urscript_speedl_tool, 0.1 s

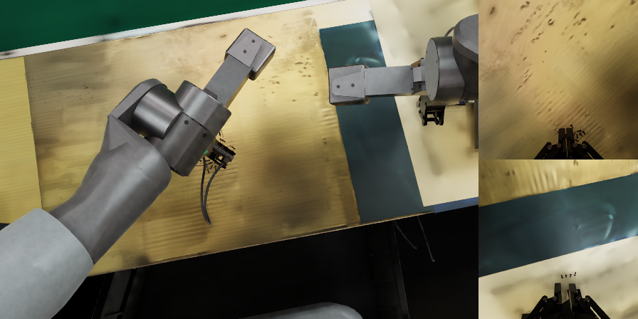R 260 928 255, 9 99 14, 1 -14 99, 10. L -44 943 189, 8 99 11, 83 -1 -56, 1. Camera 968, 0 98 18, 100 0 0

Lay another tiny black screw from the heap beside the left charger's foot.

speedl(in_tool([-0.001, -0.005, 0.011, 0.00, 0.00, 0.00]), a=5) # right
rq_move(223) # right
speedl(in_tool([0.006, 0.015, 0.006, -0.02, 0.01, 0.00]), a=5) # left
rq_move(255) # left
